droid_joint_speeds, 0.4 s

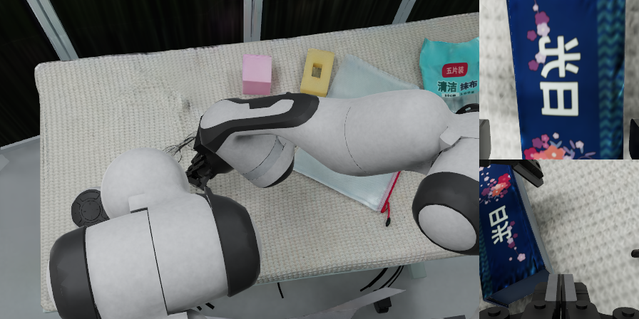R joints 14 32 30 -119 72 157 -140, 430 234 81, -8 71 -70, 90 -25 -36, 1. L joints -14 14 21 -153 -86 174 135, 383 377 26, 24 0 -97, -97 -1 -24, 76. Camera 44 170 1180, 35 -5 -93, -14 -99 0

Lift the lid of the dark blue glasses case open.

[0.00, -0.01, 0.00, -0.01, 0.00, -0.01, -0.01, 1.00, 0.00, 0.00, 0.00, 0.00, 0.00, 0.00, 0.00, 0.10]
